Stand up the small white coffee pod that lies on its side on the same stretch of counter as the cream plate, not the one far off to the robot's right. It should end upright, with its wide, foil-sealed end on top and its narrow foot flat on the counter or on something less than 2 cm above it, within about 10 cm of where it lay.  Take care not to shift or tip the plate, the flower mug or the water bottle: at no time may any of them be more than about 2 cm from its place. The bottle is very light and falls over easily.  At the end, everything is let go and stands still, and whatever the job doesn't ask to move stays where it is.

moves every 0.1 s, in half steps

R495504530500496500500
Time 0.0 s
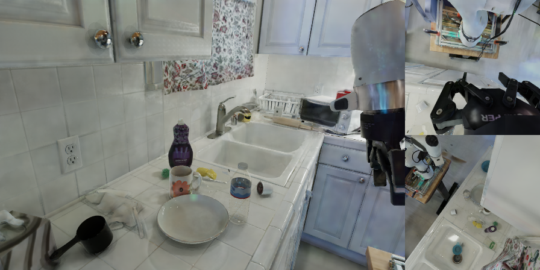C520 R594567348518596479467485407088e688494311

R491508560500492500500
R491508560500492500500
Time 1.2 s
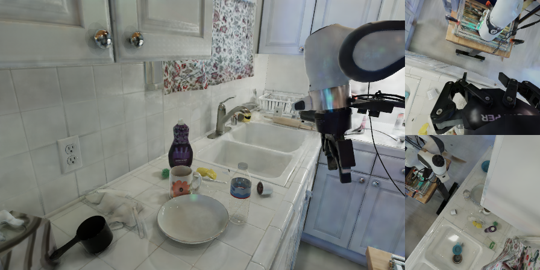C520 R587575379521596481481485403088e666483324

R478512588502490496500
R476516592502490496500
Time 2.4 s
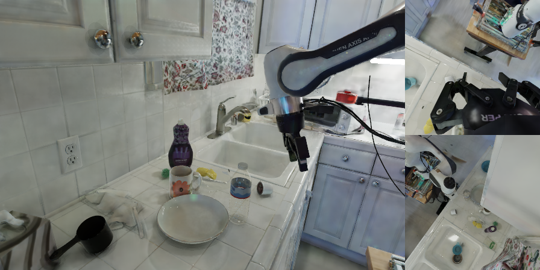C520 R575585411527595485495486401088e637481341

R470524583502488496500
R466528583500488496500
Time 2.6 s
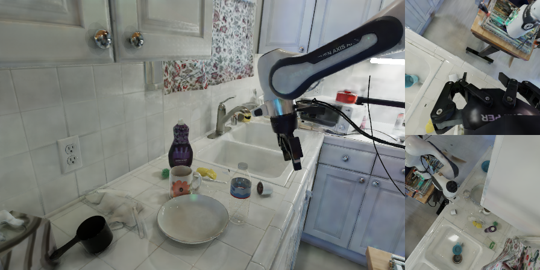C520 R574587415528595486497486401088e632482343

R460530585500486496500
R454534593498486498500
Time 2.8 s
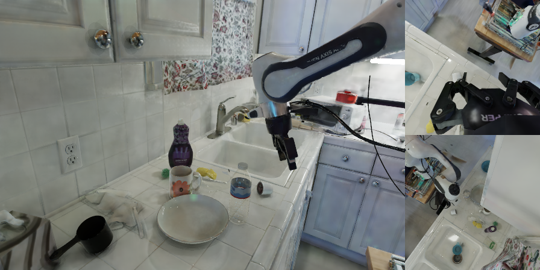C520 R572589421530595487501486401088e626484347

R461528577498488498500
R457534577498488500500
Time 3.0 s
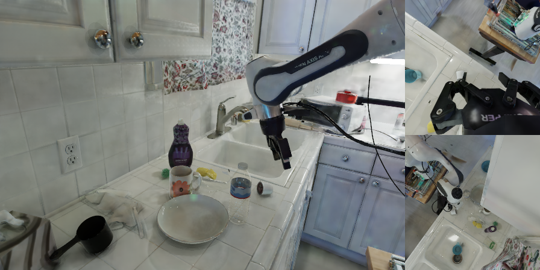C520 R569592426532594488504486401088e621487350

R453540577498486500500
R449542577498484500500
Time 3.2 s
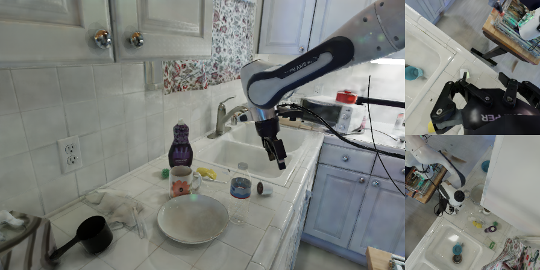C520 R567595431533594489508486401088e617489352

R453536567496486500500
R453538553496486498500
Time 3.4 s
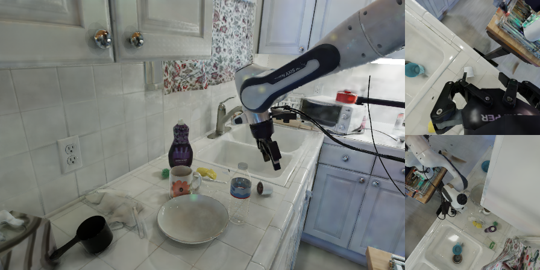C520 R564598435534594490511486402088e612492355

R455536541496486500500
R459532531496486500500
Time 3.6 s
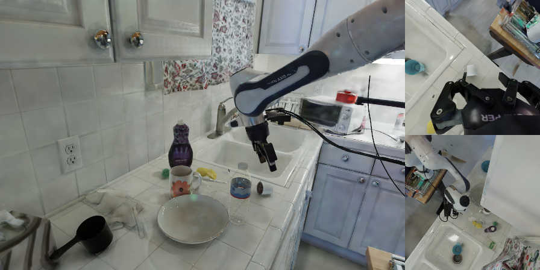C520 R562601437535593491515485402088e608495357

R462528525496488500500
R468522523496490502500
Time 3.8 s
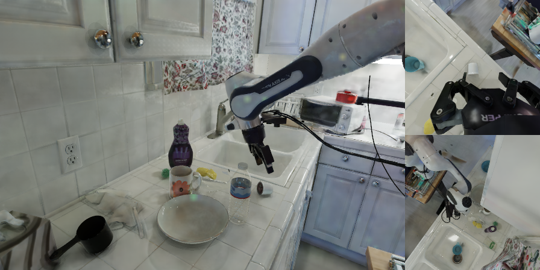C520 R560603438537593492517484403088e606497358

R472518521498492502500
R476514520498492502500
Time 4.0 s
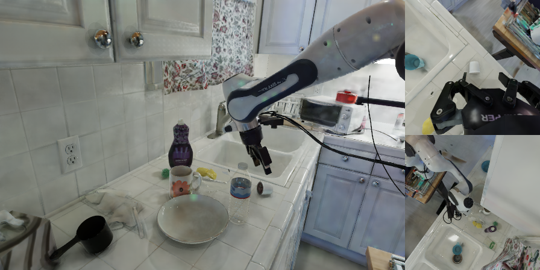C520 R558604439537592492519484403088e604498359

R478512518498494502500
R478512518498494502500
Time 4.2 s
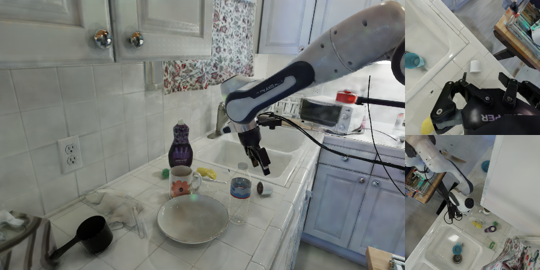C520 R557605440538592493521484404088e603499360

R478512516498494502500
R482510514498494502500
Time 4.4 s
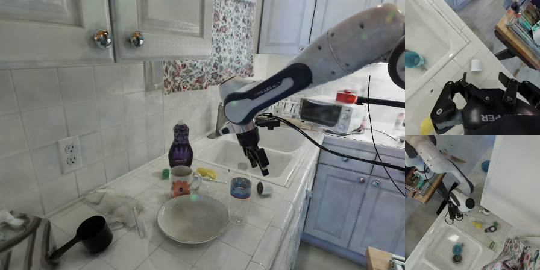C520 R556606440538592493522483404088e602500360

R486506512
R490502512
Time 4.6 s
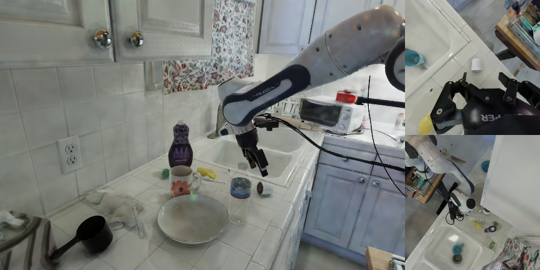C520 R556607440538592493523483404088e602500360

R492498512
R492498512
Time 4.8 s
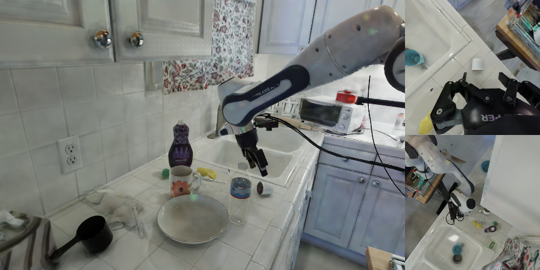C520 R556607441538592493523483404088e602501361

R494498510
R496500504
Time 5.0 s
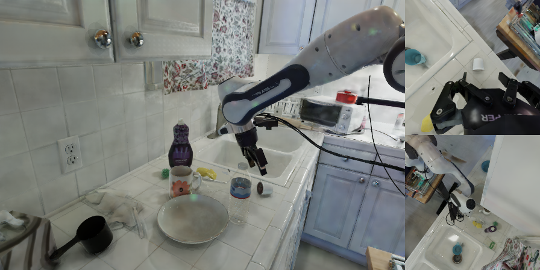C520 R555606442537592493524483404088e602501361

hold
hold
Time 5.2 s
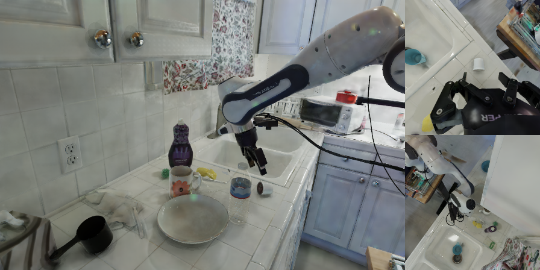C520 R555607442537593493524483404088e602501361

hold
hold
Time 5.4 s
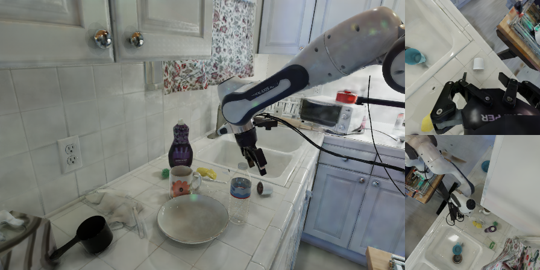C520 R555607442537593493524483404088e602501361

hold
hold
R508524500500502502485
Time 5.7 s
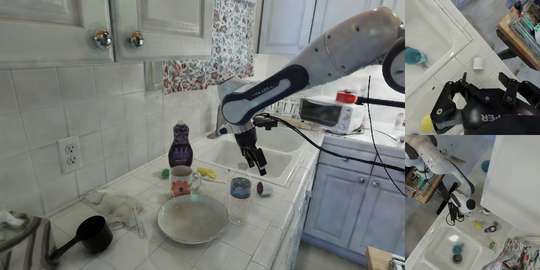C520 R555607442537593493524483404086e602501362

R514548502498504502485
R520566500500504502489
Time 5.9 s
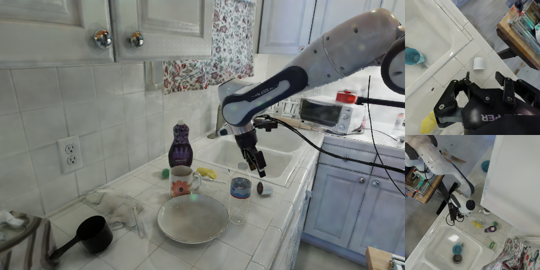C520 R555609442537593492523483404073e601502362

R524578500
R522572496
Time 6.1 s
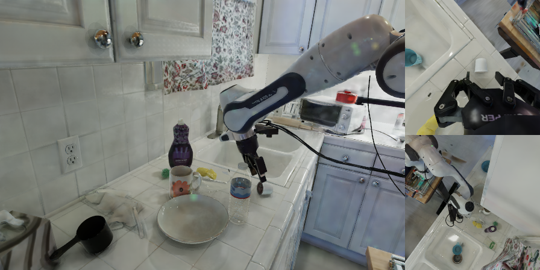C520 R557615442537593492522482404073e600503363

R518560492
R514544492
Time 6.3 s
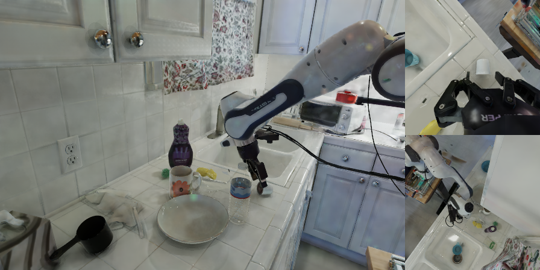C520 R558620442537592492522482404073e600504364

R510534492
R508520492
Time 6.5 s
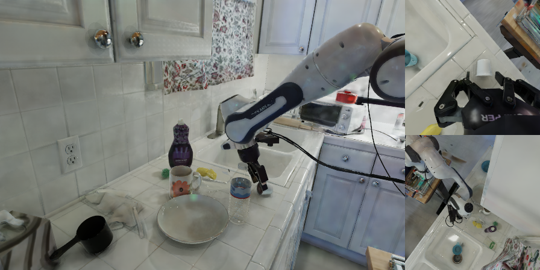C520 R559622442537592492522482404073e599505364

R506512494
R504506494
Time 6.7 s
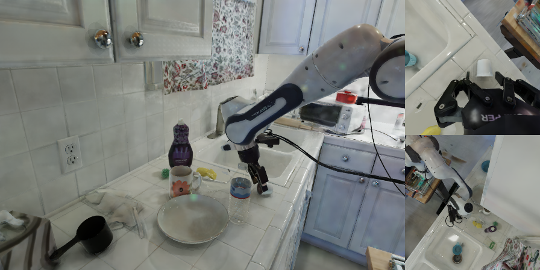C520 R559623442537592492522482404073e599505364

R502502494
R502502494500500502460
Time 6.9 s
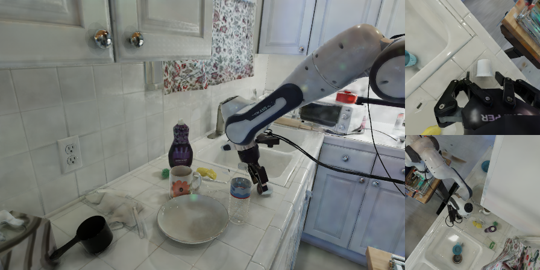C520 R559623442537592492523482404071e599505364

R504502494500500502460
R504502494500500502460
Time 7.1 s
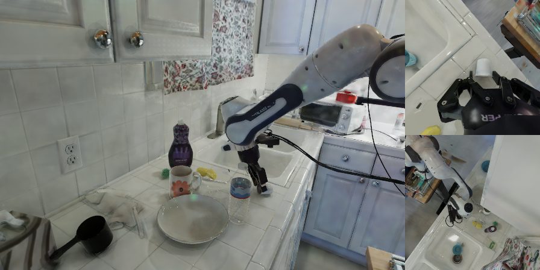C520 R559623442537593492523482404054e599505364

R504500494500502502460
R504498494500502502460
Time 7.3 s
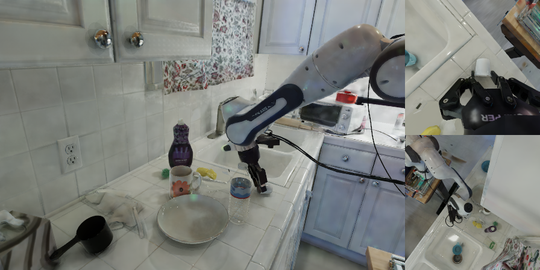C520 R559623442537593492523483404050e599505364

R504498494500500500460
R504498494500500500460
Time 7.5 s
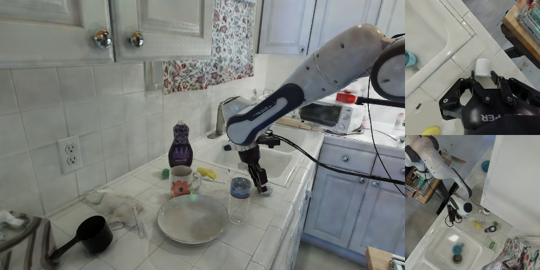C520 R559623442536593492523483404050e600504364

R502498496
hold
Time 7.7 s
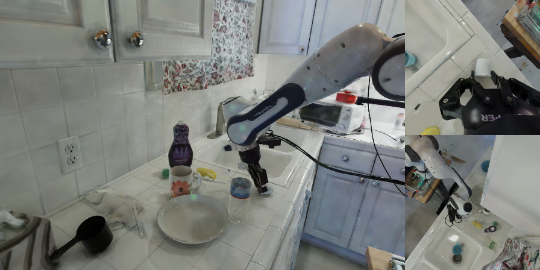C520 R559623441536593491523482404050e600504364

hold
hold
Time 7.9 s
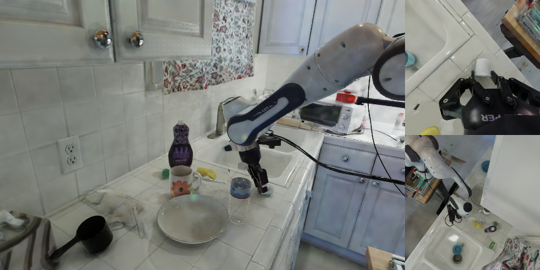C520 R559623441536593491523482404050e600504364

R498486502500500506490
R498472502498500512490
R500464502496500524490
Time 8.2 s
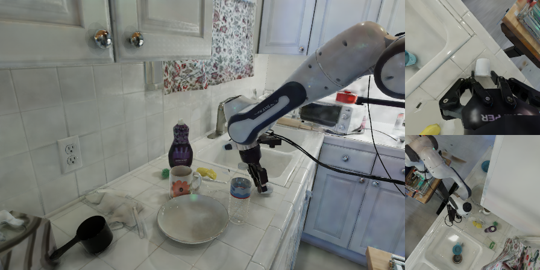C520 R559622441534594491523483404050e601503364

R502460500493500534490
R504460498489498544490
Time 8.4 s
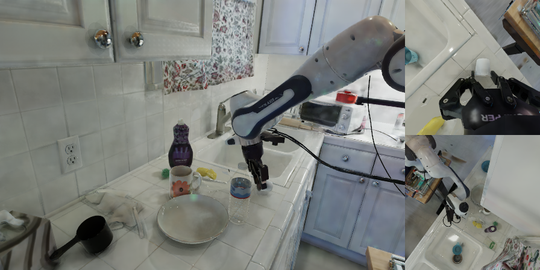C520 R558620442525596490523484404050e605500363

R506460496489498550490
R506464494489498554490
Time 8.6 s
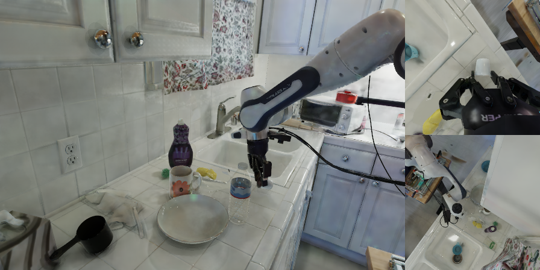C520 R559617442513598487525484404050e610497363

R506466494489496554490
R506472492489496554490
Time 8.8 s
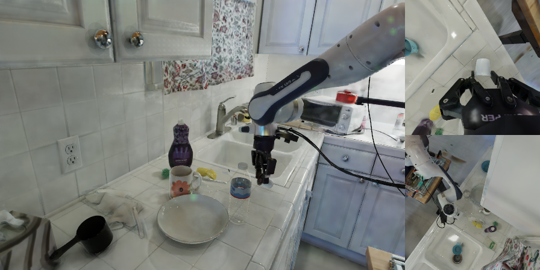C520 R559615442499599484526485405050e615494362

R506476492489496554490
R504480494491496554490
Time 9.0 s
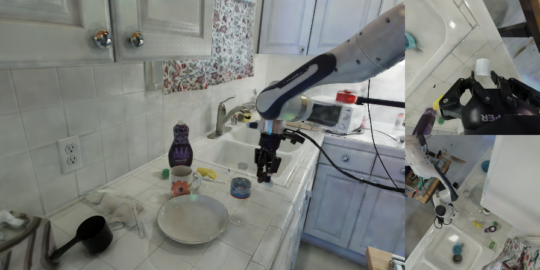C520 R559613442489598482528485405050e618492362

R504482496491496554490
R502486498493496554490
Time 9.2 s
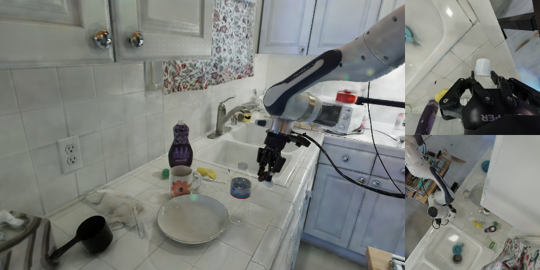C520 R560612442472594478530487405050e622491362

R502488498493496554490
R500492500493496554490
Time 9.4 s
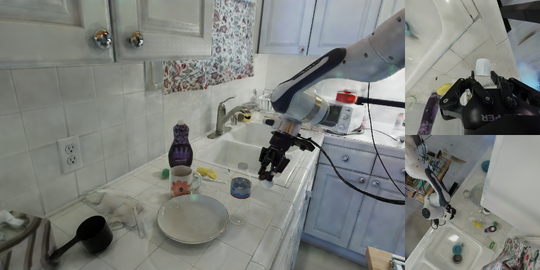C520 R560611442460589477531489406050e624490362

R500494500493494554490
R498494498491494554490
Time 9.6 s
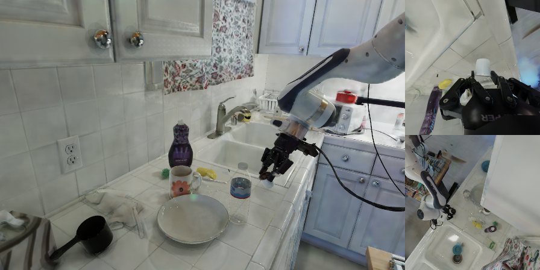C520 R561611442448582475532492406050e626490364

R496496500491494554490
R494502502491494556490
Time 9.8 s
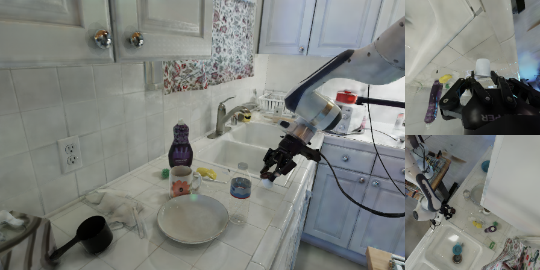C520 R561611441441576474532493406050e627491365

R492508504491494556490
R490514506491494554490
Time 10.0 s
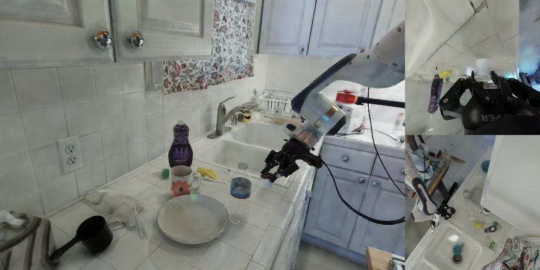C520 R561610440431567472533495406050e628492367

R490516510491494552490
R488512512495494538490
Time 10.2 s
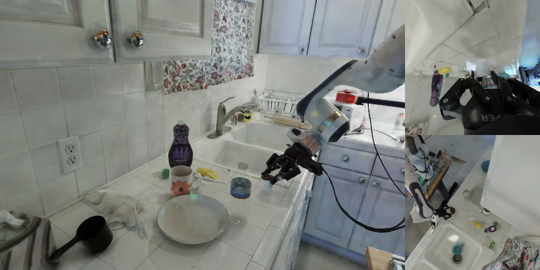C520 R562612440423557470534497406050e629494371

R488508516500494524490
R486502518502494514490
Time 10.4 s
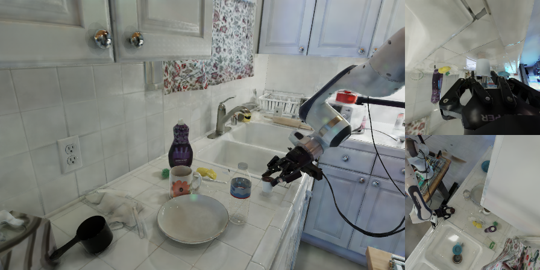C520 R562613440420552470534498406050e629496374

R482494518502494510490
R484492516502494508490
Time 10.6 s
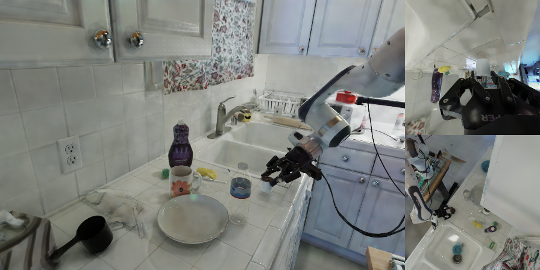C520 R562613440420551469534498406050e629496374

R488494516502496508490
R492500514500496506490
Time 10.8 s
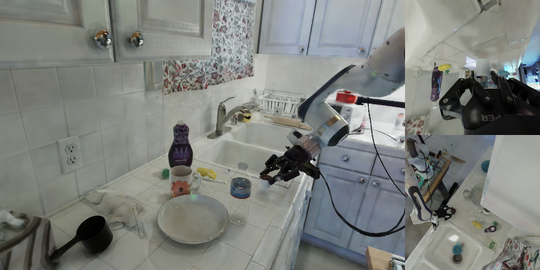C520 R560612441419550469536499407050e629496375

R498504510
R500506506
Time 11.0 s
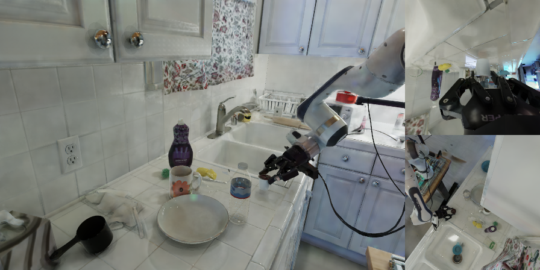C520 R560612441419549468536500407050e629497376

R502504504
hold
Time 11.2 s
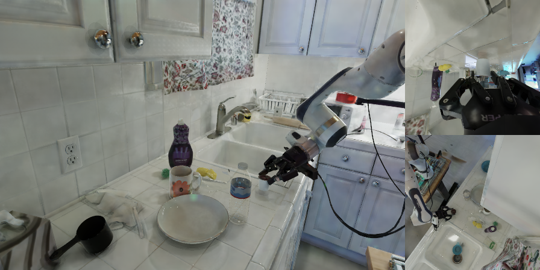C520 R560613442419548468537499407050e629498377

hold
R502496498
